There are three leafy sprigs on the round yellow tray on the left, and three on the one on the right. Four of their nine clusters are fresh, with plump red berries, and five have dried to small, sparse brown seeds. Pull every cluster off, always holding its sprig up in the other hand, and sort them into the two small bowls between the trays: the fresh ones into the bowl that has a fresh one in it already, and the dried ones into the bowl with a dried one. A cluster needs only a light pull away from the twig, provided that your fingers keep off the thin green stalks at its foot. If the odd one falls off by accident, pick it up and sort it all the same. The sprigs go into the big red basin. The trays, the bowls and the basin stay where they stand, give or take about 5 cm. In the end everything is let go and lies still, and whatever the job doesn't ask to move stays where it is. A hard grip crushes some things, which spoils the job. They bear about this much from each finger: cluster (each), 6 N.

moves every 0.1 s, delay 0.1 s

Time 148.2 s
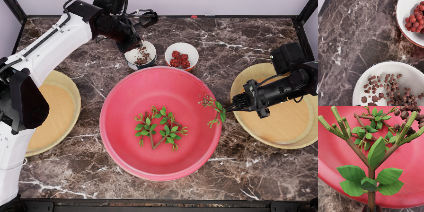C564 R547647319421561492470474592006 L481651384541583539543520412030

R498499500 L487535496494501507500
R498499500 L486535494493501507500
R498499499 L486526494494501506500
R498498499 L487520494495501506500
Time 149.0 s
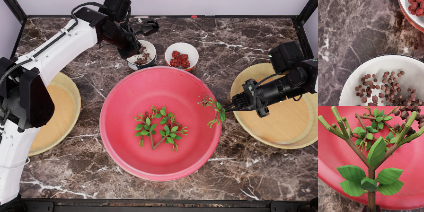C564 R546647319422561490469475592006 L481658383538585536542519411030

L489512494496500504500
L492510494496500503500
L493508495497500502500
L496505497
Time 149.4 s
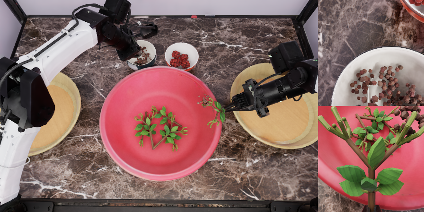C564 R546647319421561490469475592006 L479661382536587533540518410030

L498502498
hold
L501498500
L501498500
L501498500
L502498500
L502497500
L501497500
L501498501
L501498501
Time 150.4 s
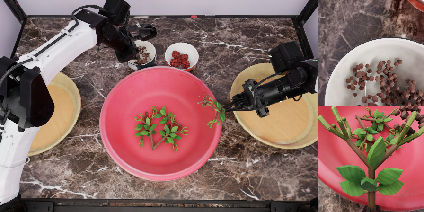C564 R546646319421561490469475592006 L478663381535588532540517410030

L502497501
L501497501
L501497501
L501497501
L501497501
L501497501501500500508
L501496501501500500508
L500488500501500500506
L498481499
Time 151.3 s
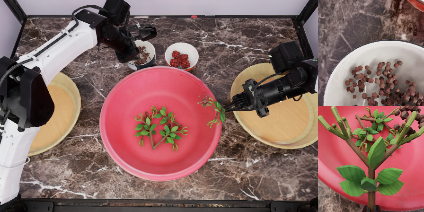C564 R546646319421561490469475592006 L478662381535588532540517410037

L502458492500503498500
L507436486499506495500
L521423469498511491500
L533426452497516488500
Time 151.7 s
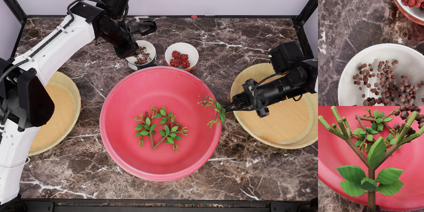C564 R546646319421561490469475592006 L479652381538586533539517410037

L543454427492520488500
L554464412492523487500
L560466408494523485506
L564461417498522482506
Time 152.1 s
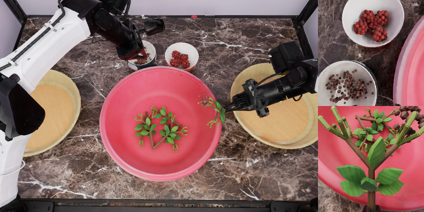C564 R546646319421561490469475592006 L488641362549585518526506404038

L563461425500519480506
L560464428499518480500
L554468433498515482500
L550467439498514483500
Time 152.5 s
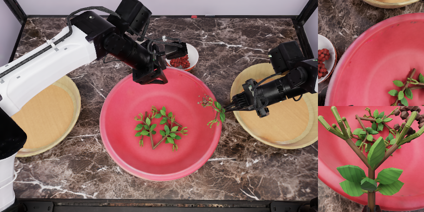C564 R546646319421561490469475592006 L505634338562578504506501400044

L540470452499511485500
L531473463499509487500
L524477472499506489500
L521478476499505490500
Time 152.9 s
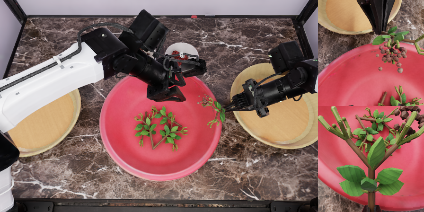C564 R546646319421561490469475592006 L516630323570571495495498400044

L516481481500504492500
L511481485500504493500
L507482490500503494500
L505483493500502495500
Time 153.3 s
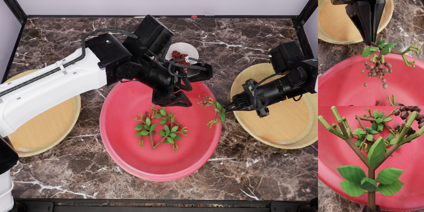C564 R546646319421561490469475592006 L519629320572569493492498400044

L505484493500502495500
L504484494500501495500
L504485494501501496500
L503489495501501497500
